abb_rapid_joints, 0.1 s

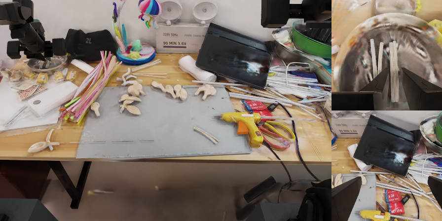R joints 1 70 73 -44 1 0, 351 -303 276, 75 0 -66, 1 -100 1, 86. L joints 11 146 125 -40 0 0, 596 429 26, 49 10 -87, 19 -98 0, 15. Camera -122 -27 456, 72 -1 -69, 1 -100 2
T_ROB_R: MoveAbsJ [1.4,70.2,73.1,-44.4,0.8,0.0], vmax, fine, tool0;
T_ROB_R: g_MoveTo 86.0;
T_ROB_L: MoveAbsJ [11.2,145.5,125.2,-39.7,0.3,0.1], vmax, fine, tool0;
T_ROB_L: g_MoveTo 14.9;

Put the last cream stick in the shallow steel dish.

T_ROB_L: MoveAbsJ [11.2,142.5,123.2,-40.8,0.3,0.1], vmax, fine, tool0;
T_ROB_L: g_MoveTo 27.7;
